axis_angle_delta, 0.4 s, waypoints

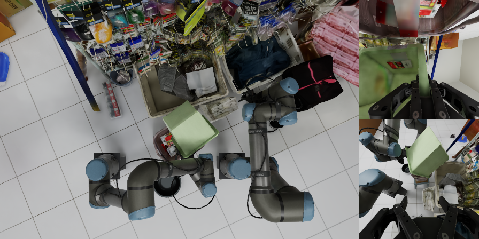R 308 -386 704, -22 48 -85, 92 39 -2, 88. L 123 -52 557, 82 57 1, -57 82 5, 23. Camera 129 -59 2106, 9 0 -100, 0 -100 0

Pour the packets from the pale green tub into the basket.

right position: 0.0 0.0 0.0
left position: 1.4 1.4 2.0; rotation: -0.58 0.81 0.10 19.3; gripper: 0.0
